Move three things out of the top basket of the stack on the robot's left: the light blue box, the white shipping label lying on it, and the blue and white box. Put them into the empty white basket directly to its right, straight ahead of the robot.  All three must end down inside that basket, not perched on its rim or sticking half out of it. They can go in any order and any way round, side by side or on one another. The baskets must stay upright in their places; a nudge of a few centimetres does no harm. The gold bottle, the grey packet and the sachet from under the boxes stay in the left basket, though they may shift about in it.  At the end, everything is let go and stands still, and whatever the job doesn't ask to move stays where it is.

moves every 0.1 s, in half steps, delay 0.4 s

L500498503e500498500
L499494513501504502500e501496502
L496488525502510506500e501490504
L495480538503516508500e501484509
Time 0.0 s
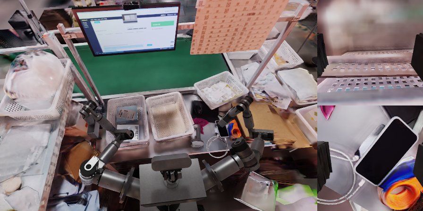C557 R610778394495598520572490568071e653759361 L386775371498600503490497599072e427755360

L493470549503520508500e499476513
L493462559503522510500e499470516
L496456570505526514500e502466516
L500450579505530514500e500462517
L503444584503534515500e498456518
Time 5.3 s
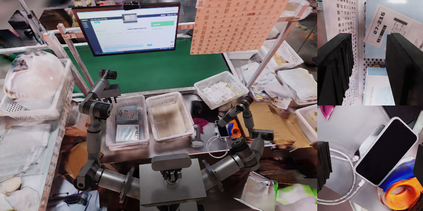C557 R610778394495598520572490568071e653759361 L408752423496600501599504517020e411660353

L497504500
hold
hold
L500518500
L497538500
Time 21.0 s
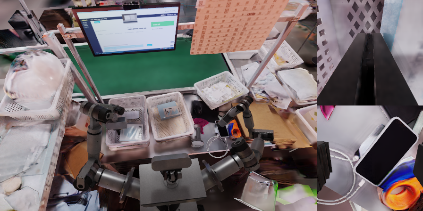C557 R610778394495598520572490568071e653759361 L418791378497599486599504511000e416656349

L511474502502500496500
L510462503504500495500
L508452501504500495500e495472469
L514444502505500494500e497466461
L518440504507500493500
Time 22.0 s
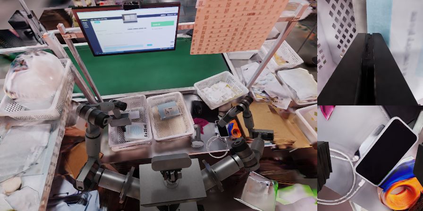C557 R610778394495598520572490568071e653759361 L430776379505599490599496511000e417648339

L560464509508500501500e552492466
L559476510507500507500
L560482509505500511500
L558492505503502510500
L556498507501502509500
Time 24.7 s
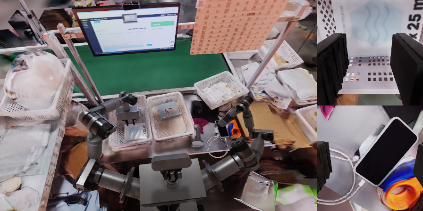C557 R610778394495598520572490568071e653759361 L441758381499600493599502513034e424643330

L447572491496498498496
L470576492
L470554492
L463530492e495512513
L463514492e496504505
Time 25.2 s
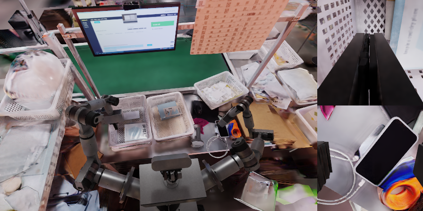C557 R610778394495598520572490568071e653759361 L415771379502599486599500516001e408646338

L464504491
L479498495
L492494499
L522478504
L549464507
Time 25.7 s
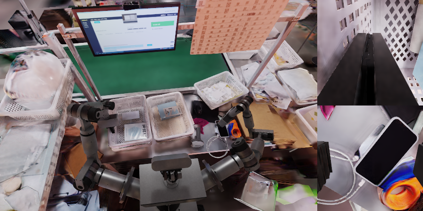C557 R610778394495598520572490568071e653759361 L407781377503599485599499515000e405651343

L562446507503504508500e567476467
L564430504505508514500e586470451
L546446502504506509500
L527466503503504505500
L513484501
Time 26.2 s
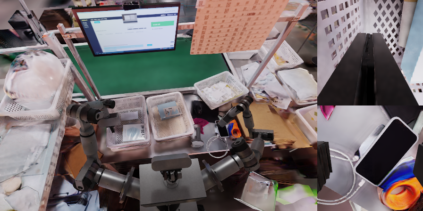C557 R610778394495598520572490568071e653759361 L410775377501599485599501515000e407648340

L504496502
hold
hold
L501516502
L500530503503498500500
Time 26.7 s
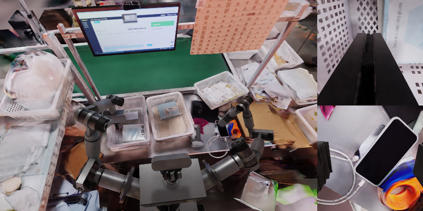C557 R610778394495598520572490568071e653759361 L419765377495599487599507512000e419644333

L499556506504496502500
L499578506506496501500
L500580503
L500574503503498500500
L499562498e532536531
L499550496e530532525
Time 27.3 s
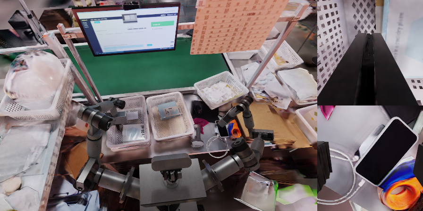C557 R610778394495598520572490568071e653759361 L420774379495599491599507514000e422647337

L510530500499500498500
L521514502499500496500
L525508504501500494500
L524504503501500494500
L516494501
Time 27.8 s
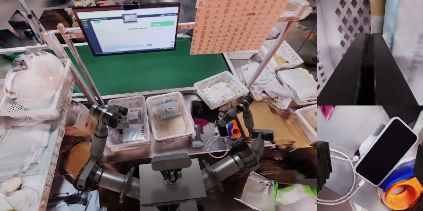C557 R610778394495598520572490568071e653759361 L420791379495600492599506515000e428655345

L508484501
L510482503500500497500
L510480503
L510476503502500496500e507488483
L511474502e506486481
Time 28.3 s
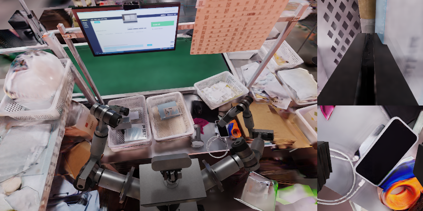C557 R610778394495598520572490568071e653759361 L425791380498600493599503515000e428656346

L508470504500500497500
L510468503502500496500
L510470503
L507472503502500496500
L505486504
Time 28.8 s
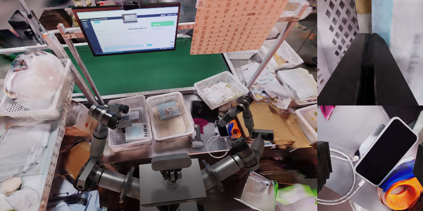C557 R610778394495598520572490568071e653759361 L427785380501600493599500515000e428653342

L502496503e509500496
Le512502496
hold
hold
hold
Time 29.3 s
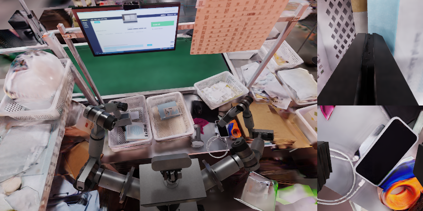C557 R610778394495598520572490568071e653759361 L429779380504600494599497516000e425649338

L506488501502500499500
L511474502502500496500
L520460503504500495500
L528452505504500495500
L535452507503500498500
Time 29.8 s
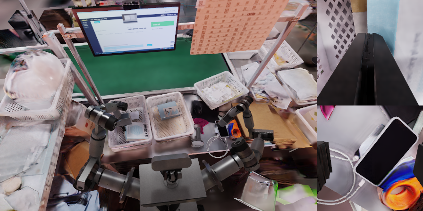C557 R610778394495598520572490568071e653759361 L429778380504600494599497516000e426649337

L540454508504500499500e530490466
L547460508e537494469
L551464510504500502500
L556472509503500505500
L559480510503502508500
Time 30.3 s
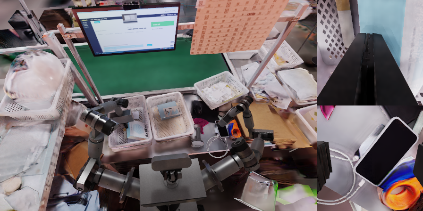C557 R610778394495598520572490568071e653759361 L436767382507600497599493516000e427645331

L556488509501502509500
L553492509501500509500
L549498510501500509500e520514510
L546506509499500508500e510514520
L535494504497502507514
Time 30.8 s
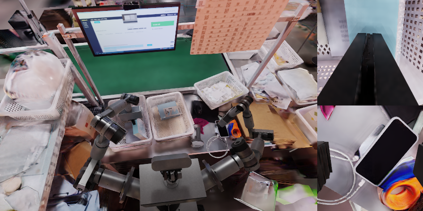C557 R610778394495598520572490568071e653759361 L451759384503600500599497515000e438646325

L523482501499502506506
L514476495501500502530
L510472486500500500534e474480494
L508474484500500500540e466478497
L510478483500500497532
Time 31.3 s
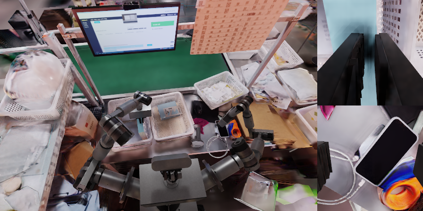C557 R610778394495598520572490568071e653759361 L463757386496600500599504515007e444649327

L505488489500500497510
hold
hold
hold
hold
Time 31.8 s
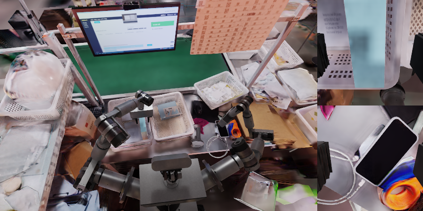C557 R610778394495598520572490568071e653759361 L465751383496600500599504515070e441646325

L497516502500498500500
L495534503500494497500
L494550502499494498500
L494560499500496500500
L496550498e491510529
L496536498e484508529
L502522496497500500460
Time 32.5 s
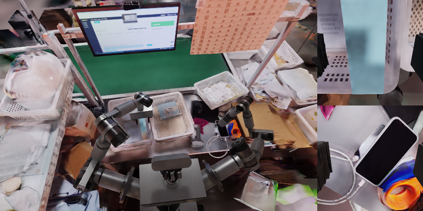C557 R610778394495598520572490568071e653759361 L465756383498600501598502517071e440647326

L499508498498500501460
L498502501500500500483
L500502500500500500492
L500502500500500500493
L500500500500500500493
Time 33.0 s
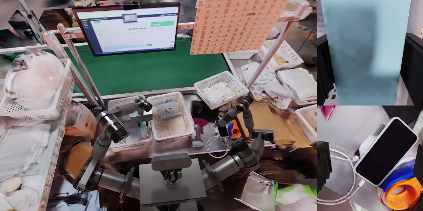C557 R610778394495598520572490568071e653759361 L464766383498600500598502519042e440649331

L499486498500500500505
L498470501
L493442500501502494500
L490420500502504489500e438460475
L483408497507502478500
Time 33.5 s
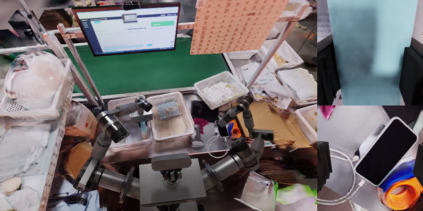C557 R610778394495598520572490568071e653759361 L464766383497600500598503519037e439649330

L475404496508500467500
L472410495507498468500
L477414495508498470500
L483440497505500479500
L492462499502500486500
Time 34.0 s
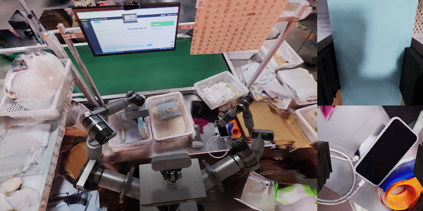C557 R610778394495598520572490568071e653759361 L461748382510600502598490517037e425641324

L494484499503500493500
L497496500
hold
hold
hold
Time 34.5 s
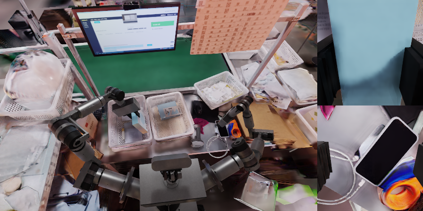C557 R610778394495598520572490568071e653759361 L456732381529595507594470517037e404635316

L512502503500500493500
L525504504502498486500
L550510508507496473500
L571516513509496461500
L581538514506496467500
L586558514505496472500
